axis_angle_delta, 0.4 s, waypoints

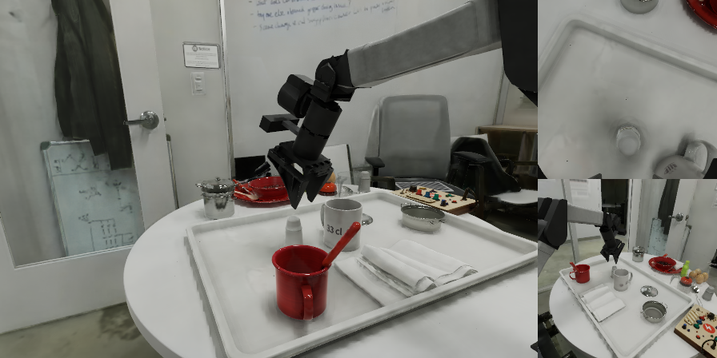R 507 151 124, 45 13 -88, 29 -96 0, 52. Camera 51 482 316, 85 -46 -25, -49 -87 -3

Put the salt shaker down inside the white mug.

position: 1.3 0.4 -3.7; rotation: -0.42 0.91 0.00 1.8
